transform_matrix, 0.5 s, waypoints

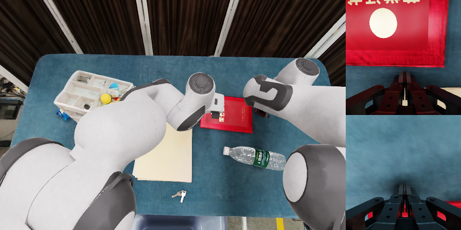R 579 -392 20, 0 5 -100, -99 13 1, 1. L 559 -128 21, 9 -6 -99, -99 13 -10, 1. Camera 243 -28 859, 35 0 -94, -1 -100 0
right matrix: -0.126 -0.992 -0.003 0.579 -0.991 0.126 0.055 -0.392 -0.054 0.010 -0.998 0.020; gripper: 0.001
left matrix: -0.132 -0.987 0.094 0.559 -0.990 0.126 -0.062 -0.128 0.050 -0.102 -0.994 0.021; gripper: 0.001

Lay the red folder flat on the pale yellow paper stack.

right matrix: -0.125 -0.992 0.001 0.579 -0.991 0.125 0.055 -0.382 -0.054 0.006 -0.999 0.023; gripper: 0.000
left matrix: -0.132 -0.987 0.097 0.561 -0.990 0.126 -0.063 -0.138 0.050 -0.104 -0.993 0.023; gripper: 0.000
